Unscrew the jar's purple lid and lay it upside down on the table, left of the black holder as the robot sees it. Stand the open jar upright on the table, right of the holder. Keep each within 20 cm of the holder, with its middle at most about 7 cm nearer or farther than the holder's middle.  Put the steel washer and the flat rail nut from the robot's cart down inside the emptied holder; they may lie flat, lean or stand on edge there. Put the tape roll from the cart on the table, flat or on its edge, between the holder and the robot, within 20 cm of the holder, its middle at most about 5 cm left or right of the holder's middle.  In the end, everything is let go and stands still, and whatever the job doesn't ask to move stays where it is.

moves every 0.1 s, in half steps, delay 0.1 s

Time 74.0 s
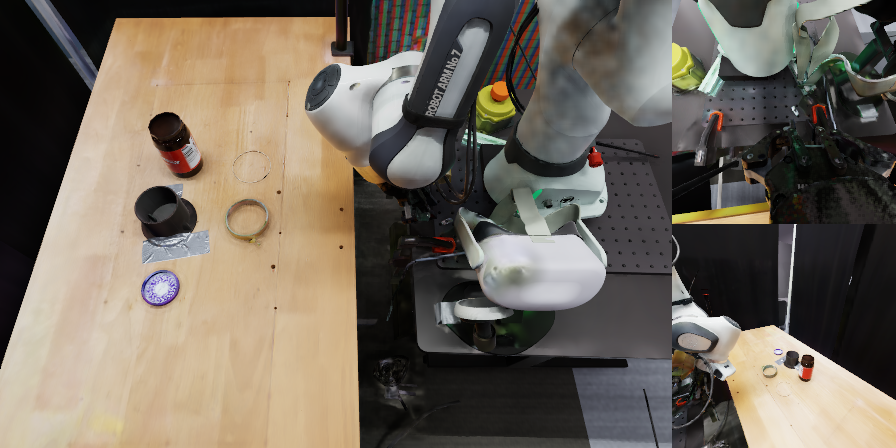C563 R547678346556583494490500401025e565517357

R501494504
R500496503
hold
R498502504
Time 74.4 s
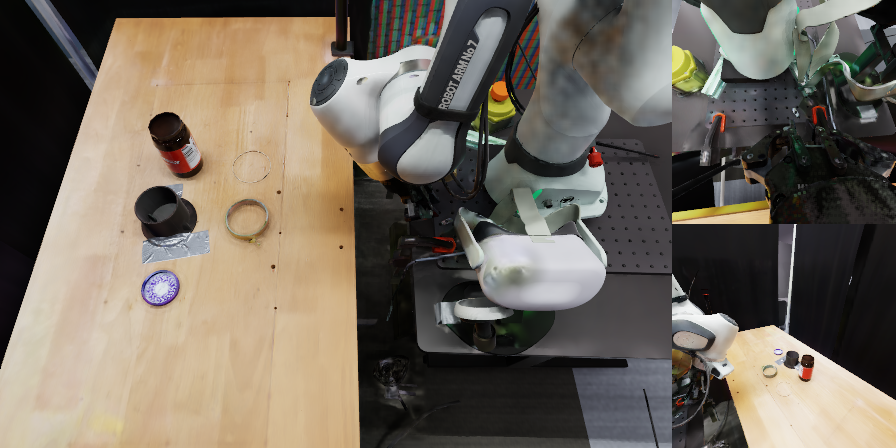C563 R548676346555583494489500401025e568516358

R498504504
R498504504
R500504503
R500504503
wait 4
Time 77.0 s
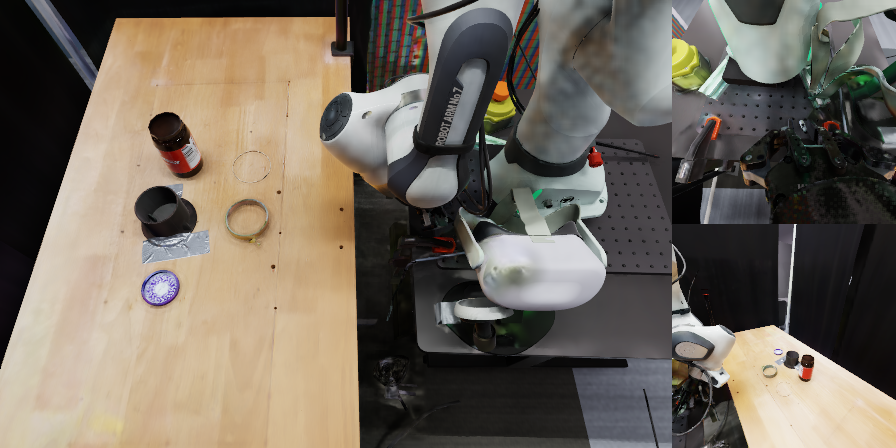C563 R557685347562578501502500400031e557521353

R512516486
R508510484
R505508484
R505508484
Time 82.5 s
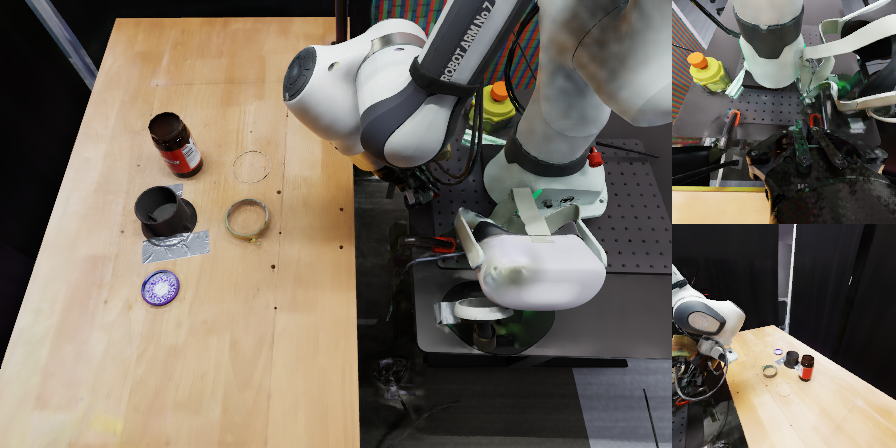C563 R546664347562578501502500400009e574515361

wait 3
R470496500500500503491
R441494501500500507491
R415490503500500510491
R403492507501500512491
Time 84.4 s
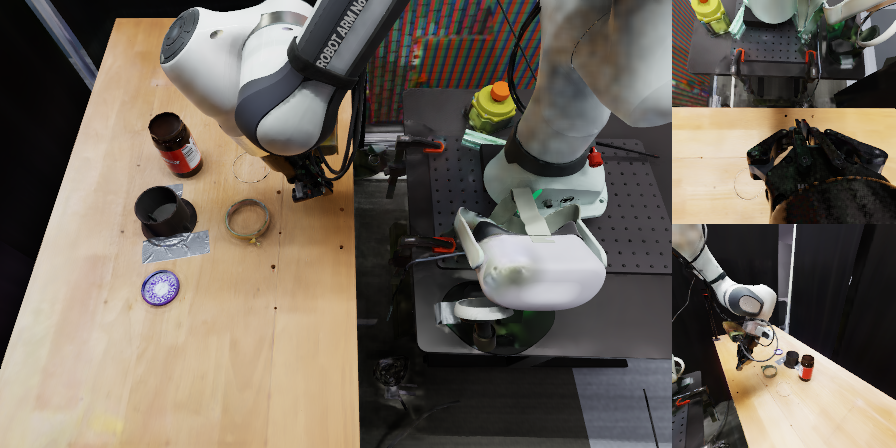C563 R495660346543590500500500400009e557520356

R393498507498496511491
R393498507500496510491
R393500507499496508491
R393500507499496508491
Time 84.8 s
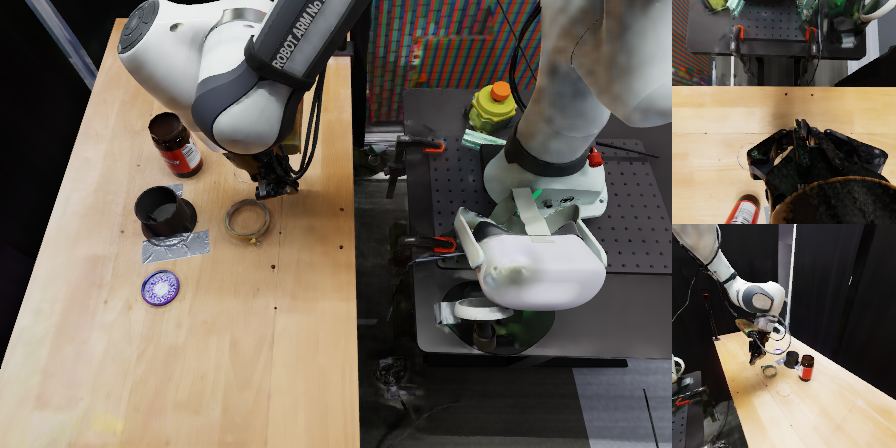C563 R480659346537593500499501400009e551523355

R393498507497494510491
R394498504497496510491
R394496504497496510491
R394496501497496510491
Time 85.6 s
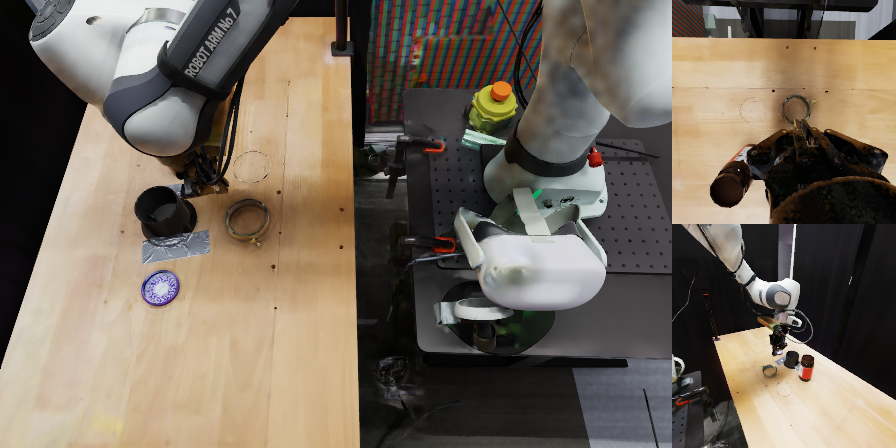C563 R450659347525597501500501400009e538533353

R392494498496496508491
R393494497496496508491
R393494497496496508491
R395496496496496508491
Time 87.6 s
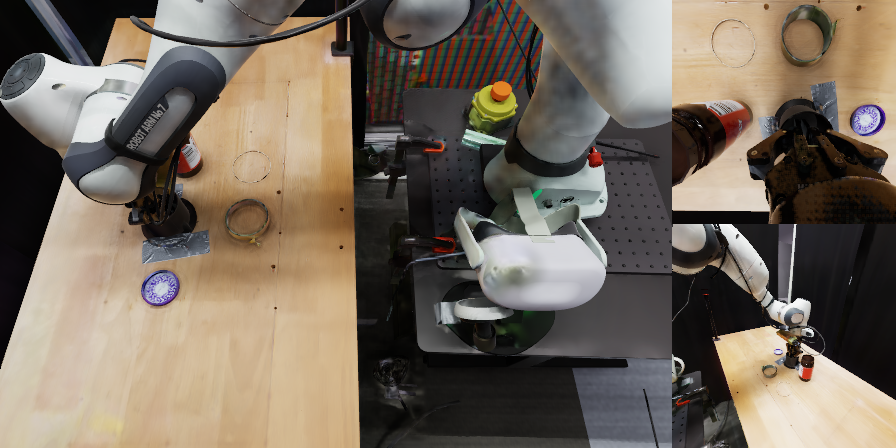C563 R423681347515599502500502400009e519556350

R505492496497496502507
R506496491
R508498494
R508496494
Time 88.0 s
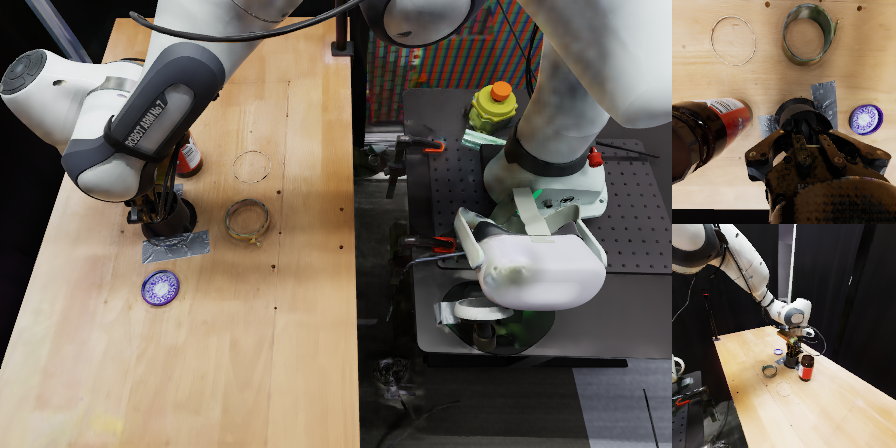C563 R423680347514599501501500400016e519556350

R509496496
R506496495
R503496498
hold
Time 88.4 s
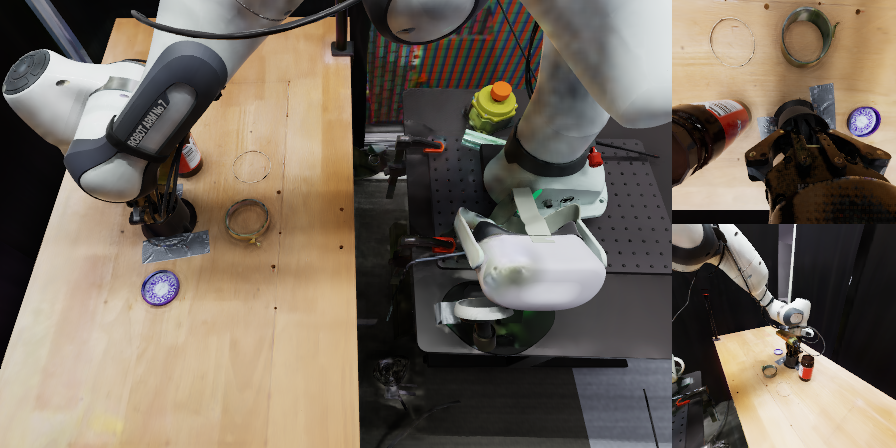C563 R424680346514599500502500400016e519555350

R498498504
R496498505
R498498507
R498472507
R498448507
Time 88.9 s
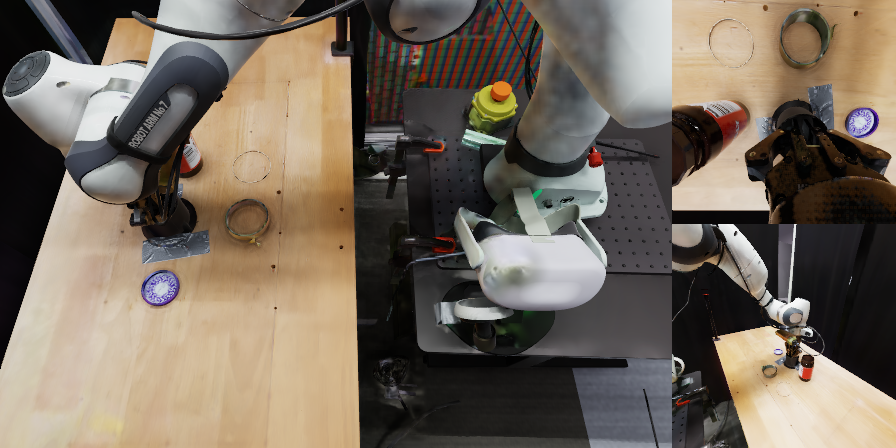C563 R424680346514599500502500400016e520554350

R498410504500500500540
R502382503500500497540
R502362503502500496540
R501352504502500496540
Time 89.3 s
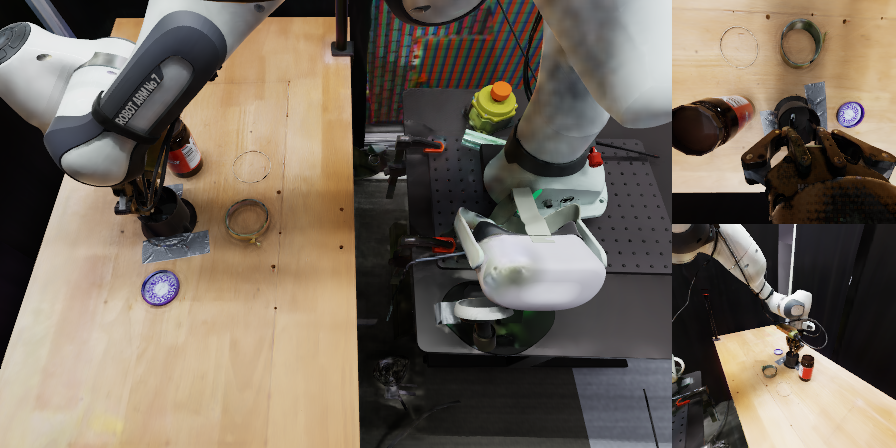C563 R422666346512599499501499400037e523549351

R496352505504500495540
R490358507505500496540
R492404509505500496532
R493450510508500497523
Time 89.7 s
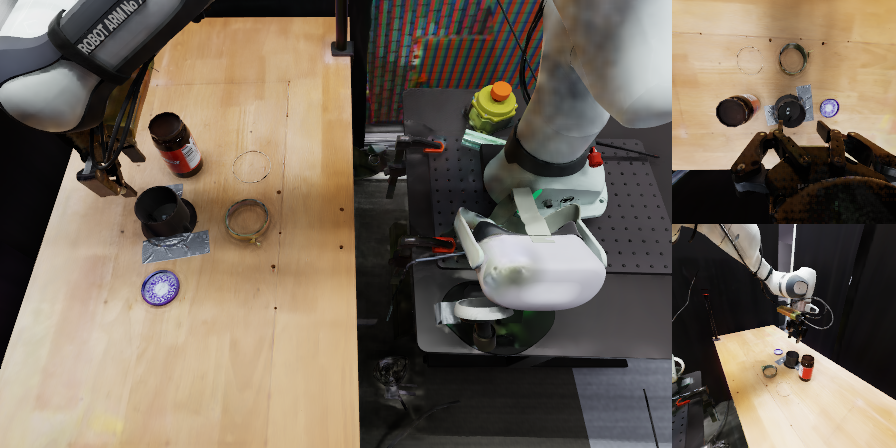C563 R422644345512599497502497400073e528542352

R496486511508500494514
R496504511508500494505
R494506512509500496500
R491506512508500497500
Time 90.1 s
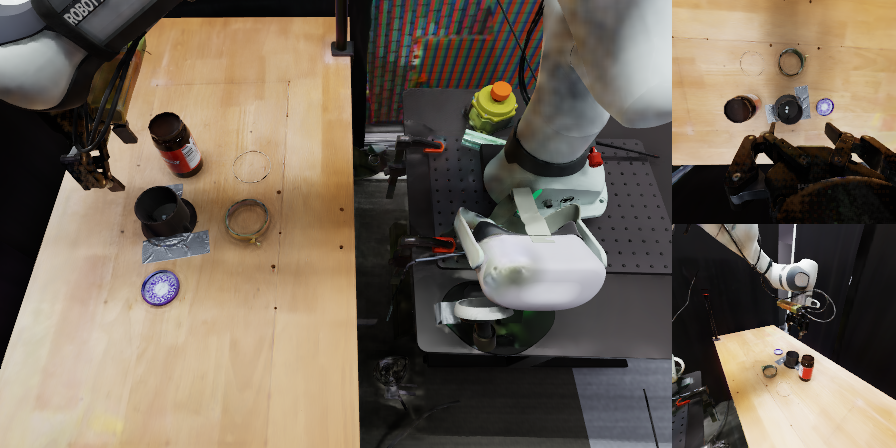C563 R422641345513599497502497400087e529541352

R490506510508500497500
R489504506
R491502502
R494500499
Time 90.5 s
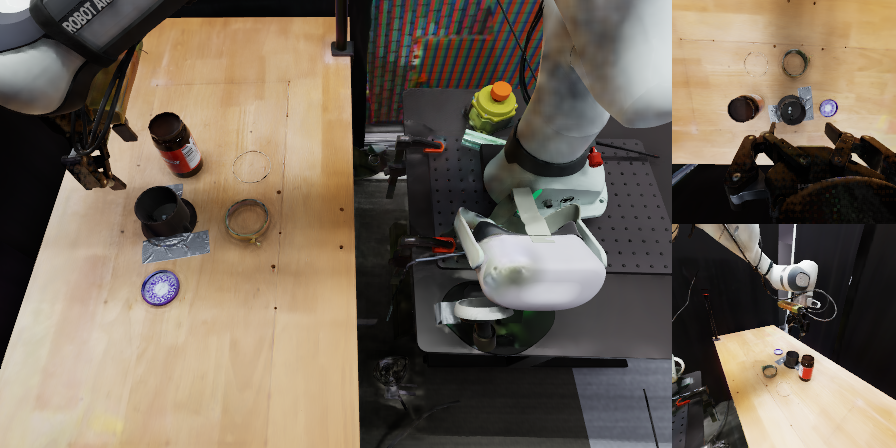C563 R421642346514599500502500400087e528542352

hold
hold
hold
hold
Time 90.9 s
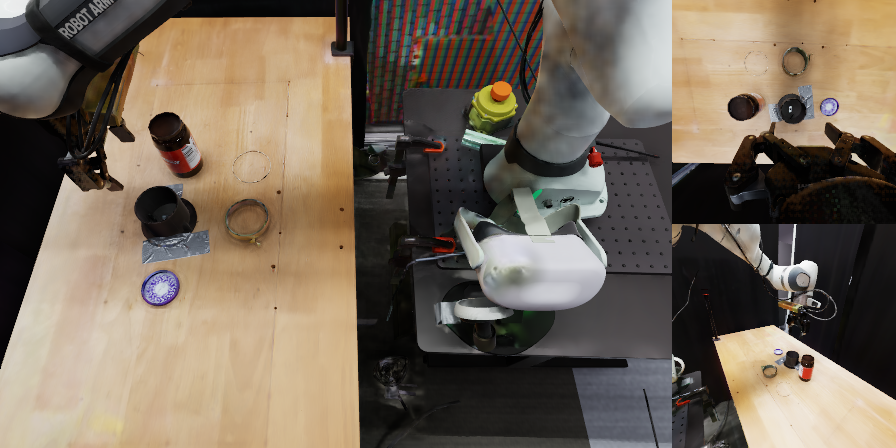C563 R421642346514599501502500400087e528543352

hold
hold
hold
hold
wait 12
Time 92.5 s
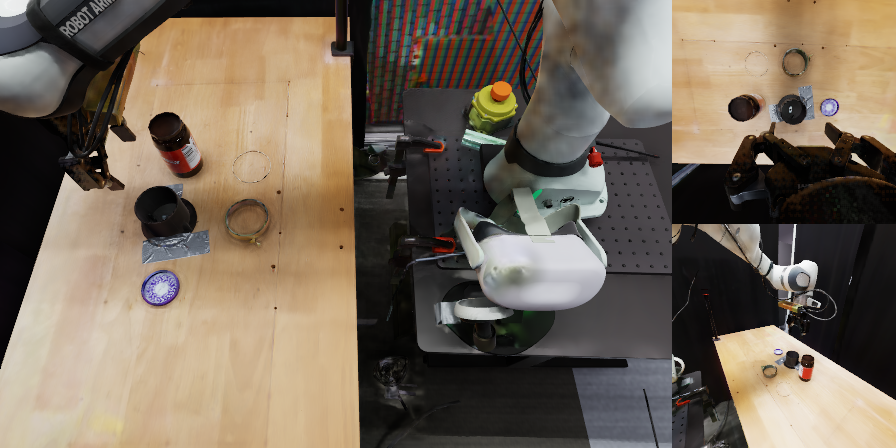C563 R421642346515599501502500400087e528542352

done
